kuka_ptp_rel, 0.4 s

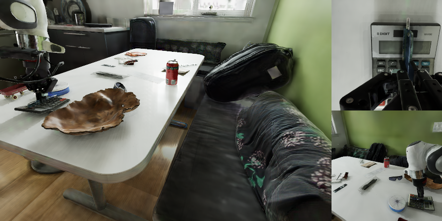R joints 13 22 13 -137 -10 145 2, 379 188 39, -23 -13 -97, -52 86 1, 10. Camera 267 -510 327, 66 55 -51, 65 -76 4

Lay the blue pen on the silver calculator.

PTP_REL {A1 0.08, A2 0.23, A3 -0.04, A4 0.08, A5 -0.10, A6 0.16, A7 0.11}
GRIP(0.0)
